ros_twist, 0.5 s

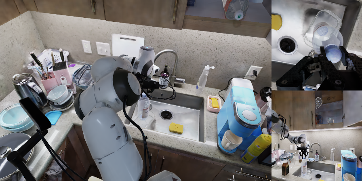R 651 192 168, 0 0 -100, -29 96 0, 31. Camera -107 -10 977, 67 23 -70, 33 -95 0

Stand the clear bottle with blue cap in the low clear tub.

twist: {linear: {x: 0.006, y: 0.009, z: -0.023}, angular: {x: 0.00, y: 0.00, z: 0.00}}
gripper: {position: 0.000}
